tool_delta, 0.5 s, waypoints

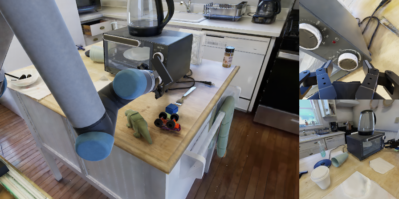R 14 343 660, 25 42 87, 49 72 -49, 60. Camera 419, -1 55 84, 100 2 0

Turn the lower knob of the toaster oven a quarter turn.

R503495477500500500499
